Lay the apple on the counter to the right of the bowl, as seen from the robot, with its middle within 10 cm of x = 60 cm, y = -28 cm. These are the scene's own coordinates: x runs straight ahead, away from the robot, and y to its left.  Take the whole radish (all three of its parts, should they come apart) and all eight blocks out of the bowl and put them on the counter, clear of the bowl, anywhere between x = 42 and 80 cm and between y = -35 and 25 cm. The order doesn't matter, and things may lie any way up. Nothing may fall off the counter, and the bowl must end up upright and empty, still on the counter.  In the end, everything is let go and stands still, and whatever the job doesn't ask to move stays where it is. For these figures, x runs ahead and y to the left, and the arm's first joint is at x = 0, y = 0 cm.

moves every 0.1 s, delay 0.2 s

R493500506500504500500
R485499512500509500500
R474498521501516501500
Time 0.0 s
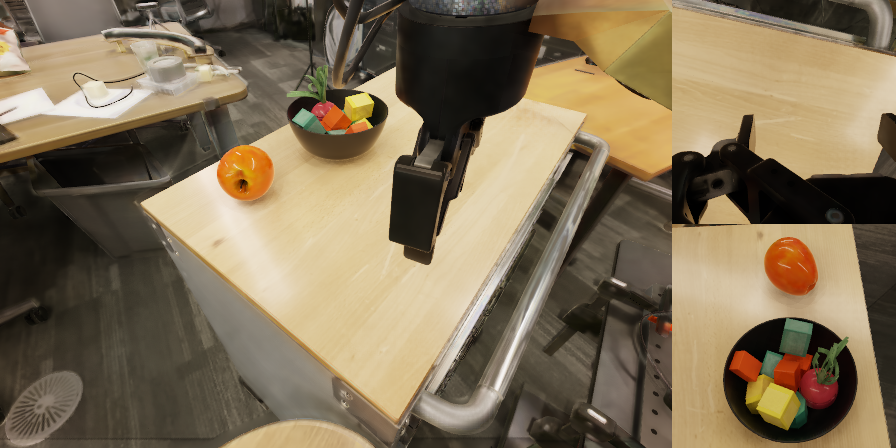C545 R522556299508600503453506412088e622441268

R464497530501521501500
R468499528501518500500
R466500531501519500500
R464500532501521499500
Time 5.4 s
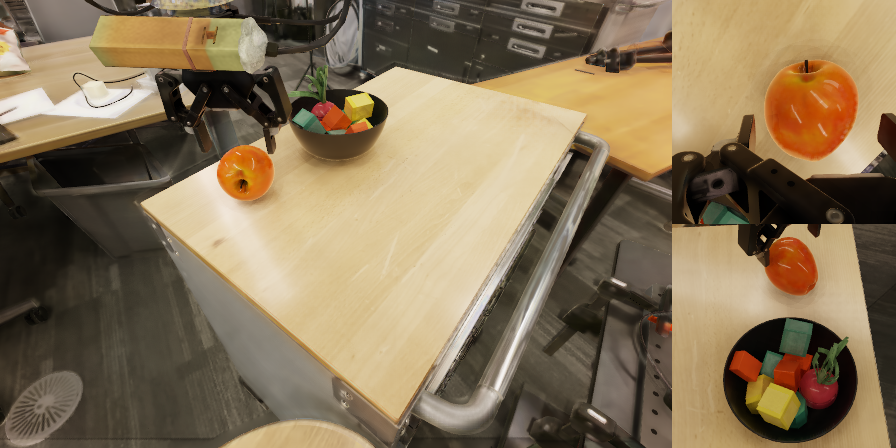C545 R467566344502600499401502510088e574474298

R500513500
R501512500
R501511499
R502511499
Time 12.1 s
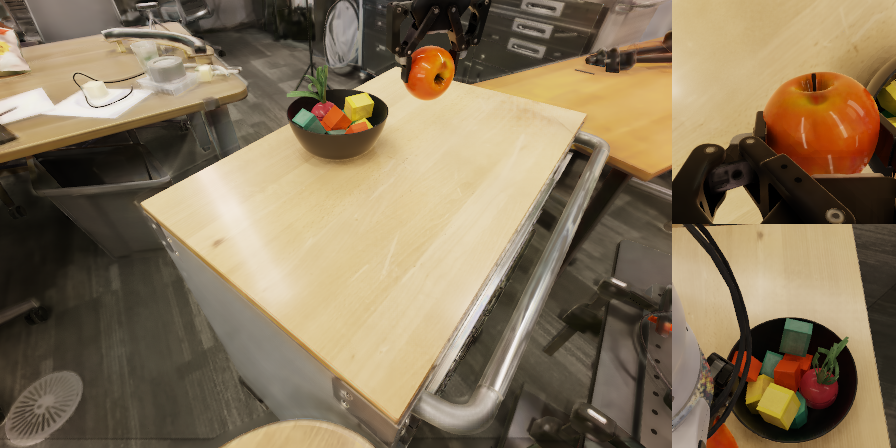C545 R537555380501600498402501478072e610449296

R517511539502496501490
R517512541502495501490
R519513545501494501490
R515512539501496501490
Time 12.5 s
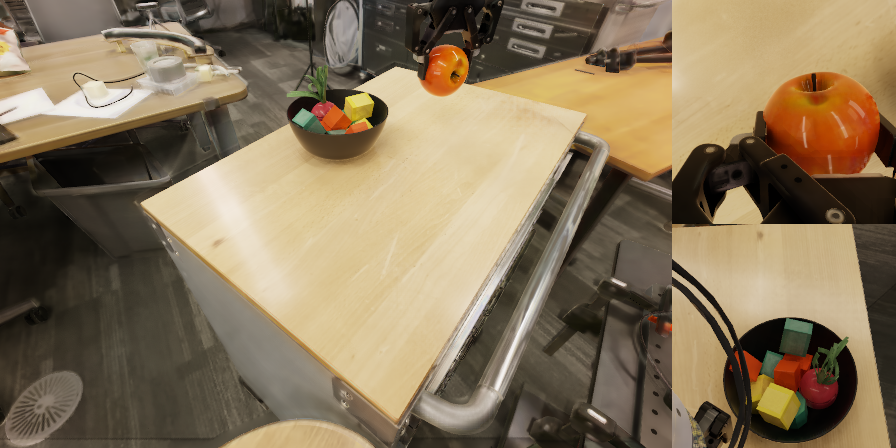C545 R545557389501600499403501474072e611450299

R517514540501496501490
R519517539502495501490
R521518540502495501490
R518516536502496501490
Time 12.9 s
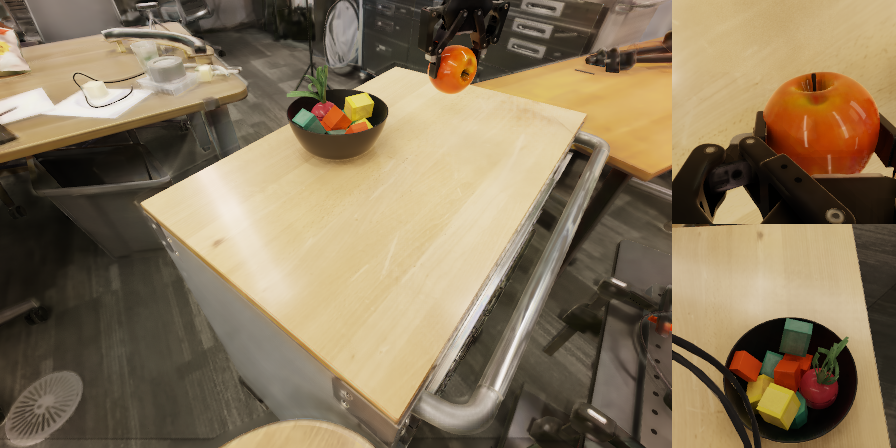C545 R552560397501600498405500470072e611452303

R515518531502496500490
R511519526502496500490
R508519523502496500490
R507518521502497500490
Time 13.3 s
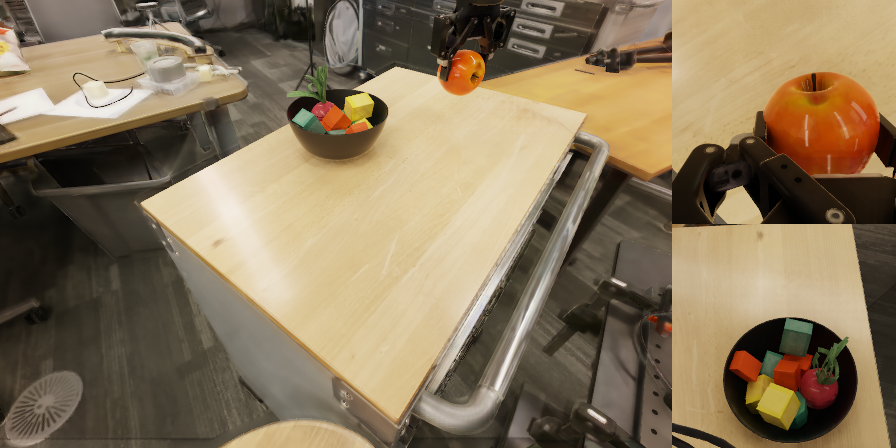C545 R559565405501600498406500466072e611454307

R506515519
R503511517
R501510514
R499510513
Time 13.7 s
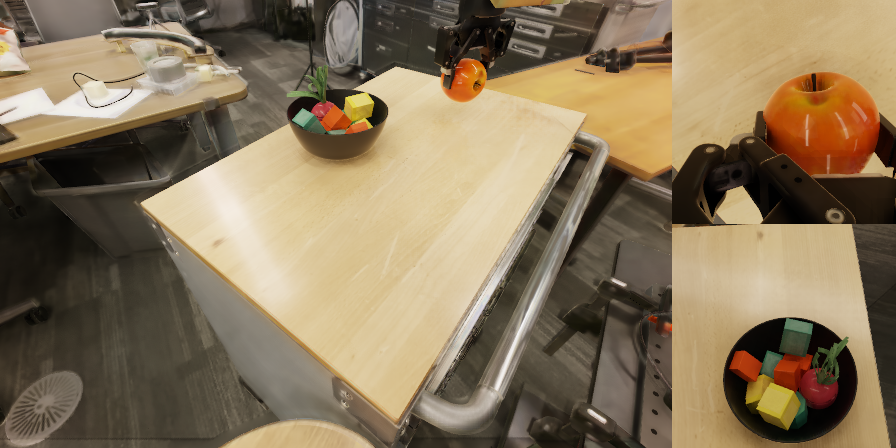C545 R562569408501600498407500464072e611456310

R498511512502499501490
R499512512
R499513511
R500511511
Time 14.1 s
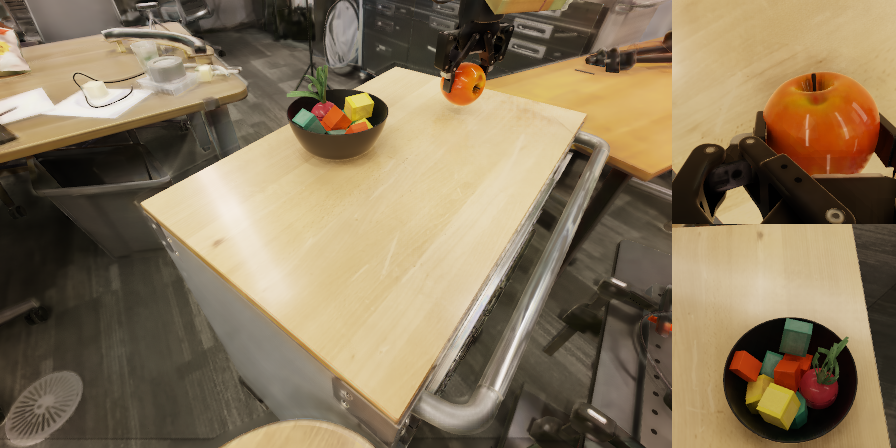C545 R562571408501600498407500463072e610457311

R499508510
R499505510502499500516
R499504510502499500516
R499503510502499500516
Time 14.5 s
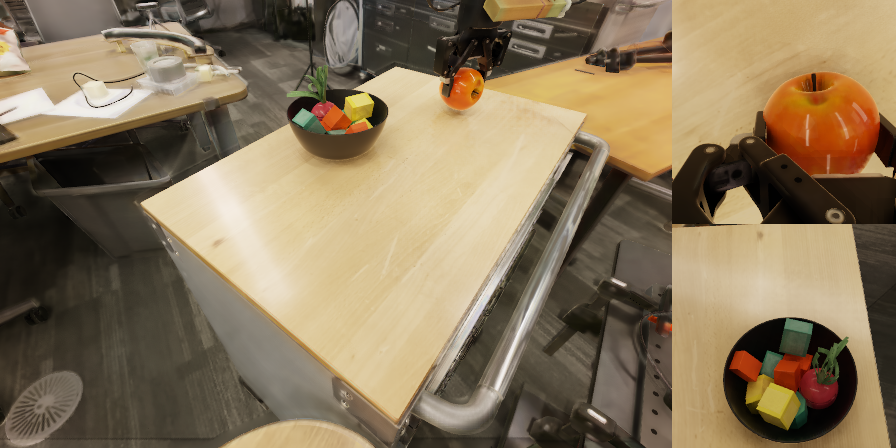C545 R562573409500600498407500463072e610458312

R499503510502499500510
R499503509
R500503506
R500502504
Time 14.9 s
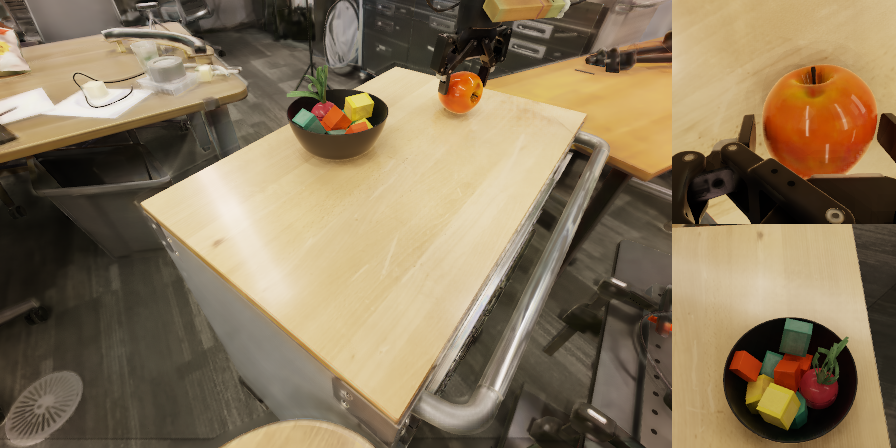C545 R562574410500600499407500462088e610458313

hold
hold
hold
hold
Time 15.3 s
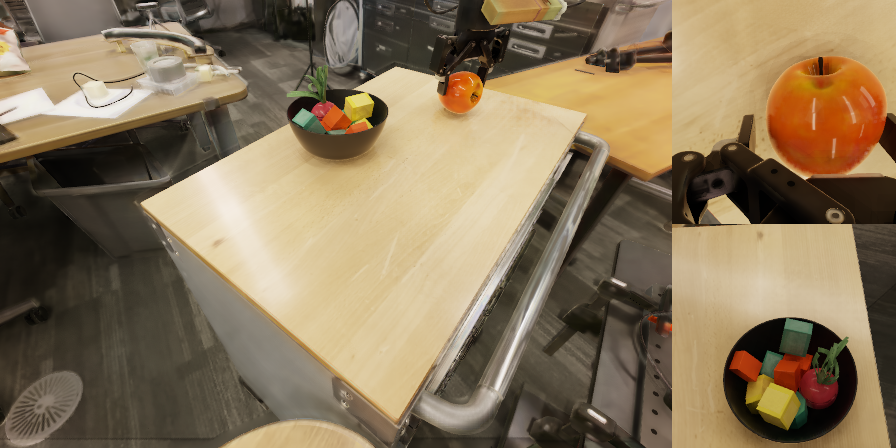C545 R562574411500600500407500462088e609459314

hold
hold
hold
hold
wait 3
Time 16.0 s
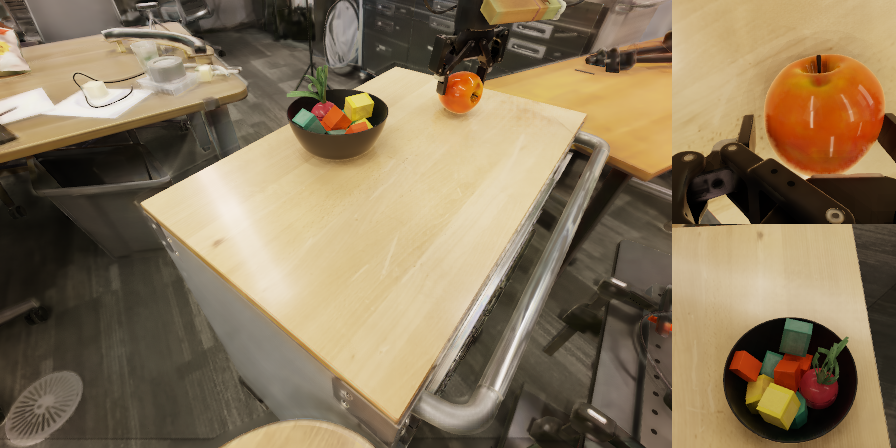C545 R562574411500600500408500462088e609459313

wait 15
R498488498
R496476498499500499500
R487458493496499498500
R478445489495498497500
R469448486494498497500
R463458483495499498500
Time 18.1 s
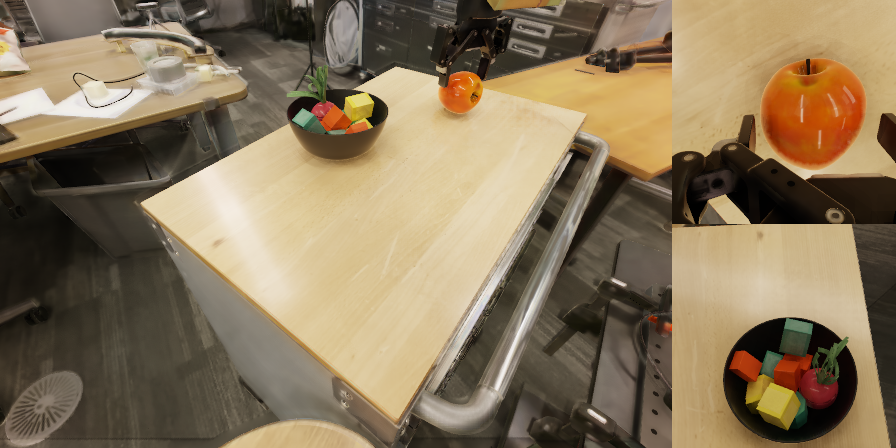C545 R561568409501600497408500460088e610457311

R461470482495499498500
R460482481495500497500
R459488481494500497500
R457491481495500497500
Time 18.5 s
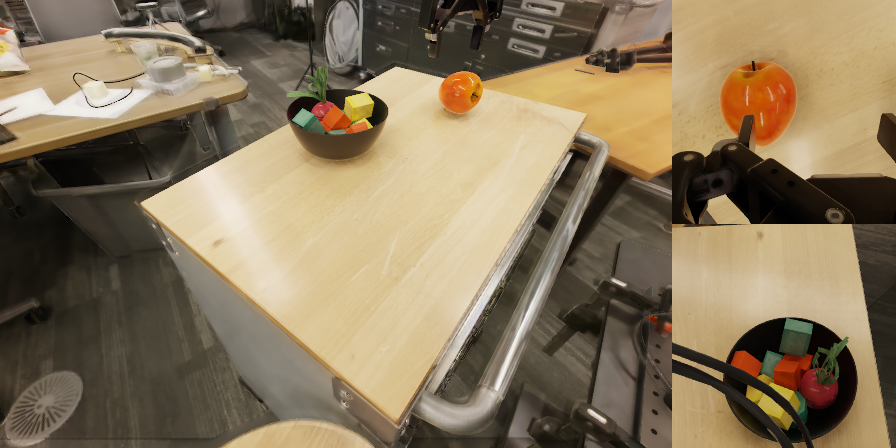C545 R551554402504600492410500457088e608455308

R455496482495499497465
R453500483495499497465
R453502483494500498467
R452504483494500498477
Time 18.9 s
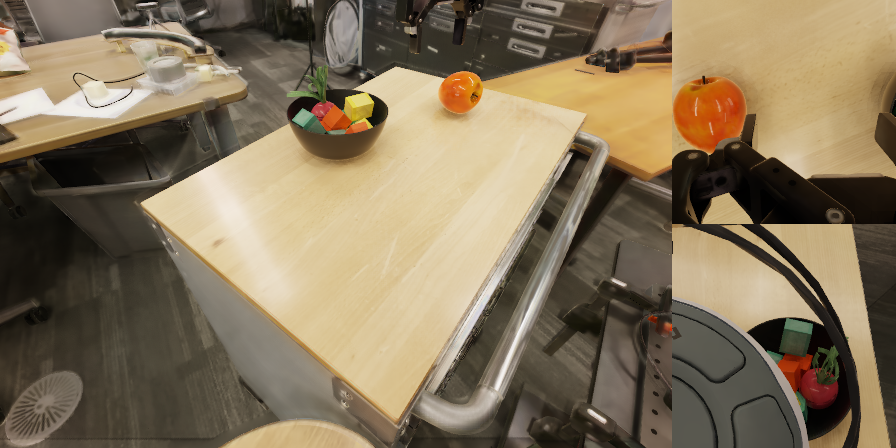C545 R540549393507599487411500455080e605456307

R452505482494500498487
R451505482494500498500
R450506480494500499500
R449507480493500499500
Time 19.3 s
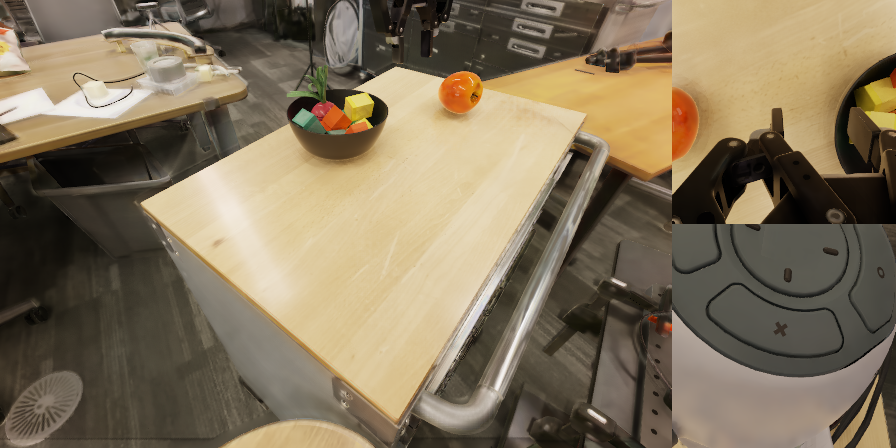C545 R529549385510598483412501453052e600459308

R451508480493500499500
R460508488494501500500
R464510490495502501500
R468511491495502501500
